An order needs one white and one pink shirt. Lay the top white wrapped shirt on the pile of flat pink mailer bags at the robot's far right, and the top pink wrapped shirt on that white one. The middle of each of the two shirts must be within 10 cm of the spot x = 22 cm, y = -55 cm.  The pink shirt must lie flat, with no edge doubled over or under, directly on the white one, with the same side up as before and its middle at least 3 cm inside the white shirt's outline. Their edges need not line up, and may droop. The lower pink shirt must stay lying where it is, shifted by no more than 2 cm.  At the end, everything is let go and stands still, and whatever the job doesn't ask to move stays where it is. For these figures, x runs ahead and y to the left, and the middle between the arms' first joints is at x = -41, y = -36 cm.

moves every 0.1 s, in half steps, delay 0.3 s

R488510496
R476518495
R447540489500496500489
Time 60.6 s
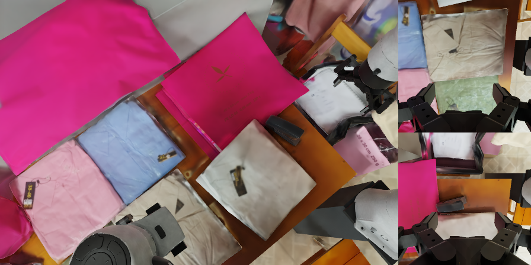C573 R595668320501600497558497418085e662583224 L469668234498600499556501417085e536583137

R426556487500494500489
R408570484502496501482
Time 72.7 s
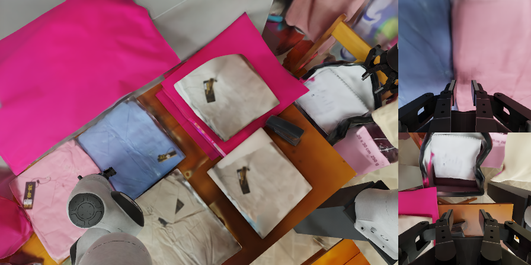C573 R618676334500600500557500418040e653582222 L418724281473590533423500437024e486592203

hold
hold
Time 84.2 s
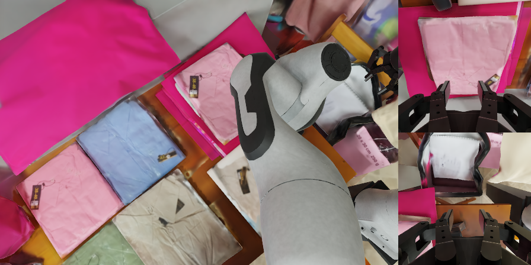C573 R619675333500600500557500418040e653582221 L539686341477591535418501443042e523591212

hold
hold
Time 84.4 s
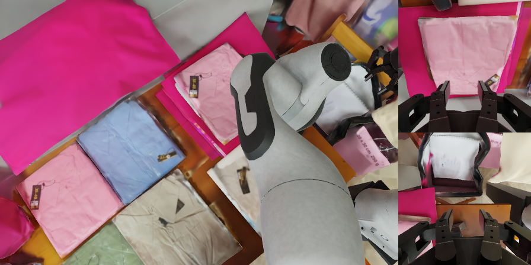C573 R619675333500600500557500418040e653582221 L539686341477591535418501443042e523591212

hold
hold
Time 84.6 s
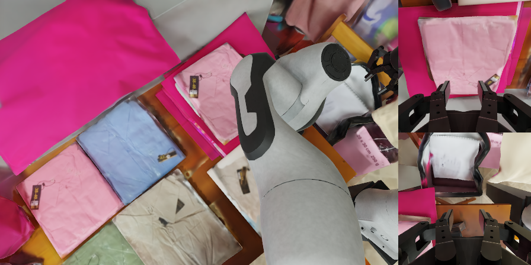C573 R619675333500600500557500418040e653582221 L539686341476591535418501443042e523591212

done
